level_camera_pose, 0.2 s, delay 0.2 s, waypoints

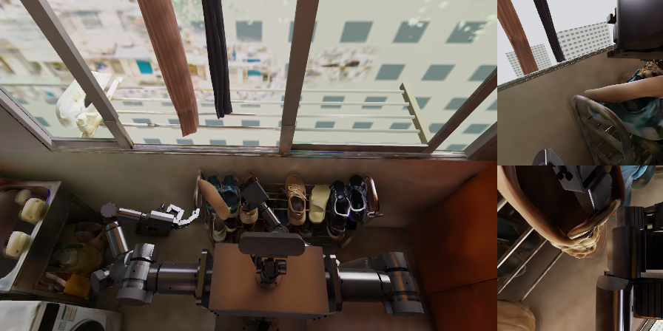R -22 1216 633, -7 86 50, 10 50 -86, 0, tips -60 -78 125, -62 -101 125, -33 -84 70, -5 -90 65. L -372 1170 520, 2 38 92, 100 -3 -1, 129, tips -62 47 147, -95 192 126, -73 218 119, -11 105 32. Camera 1354, -1 84 54, 100 2 0
R495804408493586550510550414000t500500500i500500500m500500500r500500500 L407793380502538592600497499129t500500500i500500500m500500500r500500500

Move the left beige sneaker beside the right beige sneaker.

R508805409493586550510551415000t500501501i500501499r500500499
